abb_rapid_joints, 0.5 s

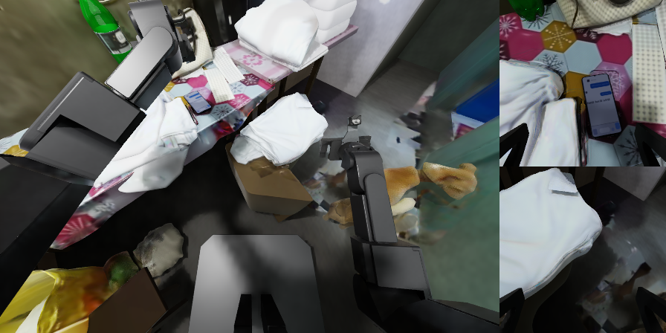R joints -2 11 -3 -106 -3 0 50, 568 -286 12, 84 -11 -53, -4 -99 14, 99. L joints 60 -26 -48 80 21 58 -88, 729 277 195, 59 31 -74, 45 -89 -1, 96. Torso joints 120. Base. Camera 220 25 440, 49 1 -87, 0 -100 -1
T_ROB_R: MoveAbsJ [-1.5,10.9,-2.6,-105.5,-2.5,-0.3,49.9], vmax, fine, tool0;
T_ROB_R: g_MoveTo 99.4;
T_ROB_L: MoveAbsJ [59.7,-25.6,-47.7,79.6,21.0,58.4,-87.7], vmax, fine, tool0;
T_ROB_L: g_MoveTo 96.1;
Set_torso [120.0];
Set_base [0.0,0.0,0.0];

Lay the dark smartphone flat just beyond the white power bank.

T_ROB_L: g_MoveTo 97.2;
Set_base [20.5,10.1,-2.8];
